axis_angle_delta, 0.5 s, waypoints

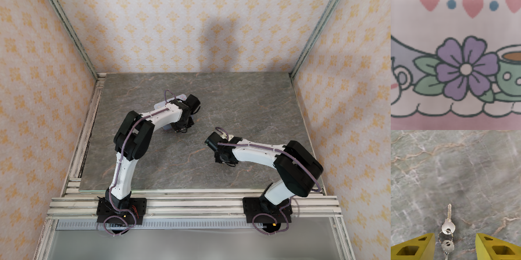R 216 -142 29, 32 -8 -94, -8 -99 6, 33. L 380 64 28, 26 7 -96, 43 -90 5, 23. Camera -162 6 963, 49 -1 -87, -1 -100 1

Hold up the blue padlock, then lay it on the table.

right position: 0.7 0.2 1.7; rotation: 0.02 -0.99 -0.10 26.8; gripper: 3.8
left position: -1.1 -0.6 1.9; rotation: -0.81 0.56 -0.19 22.6; gripper: 0.0
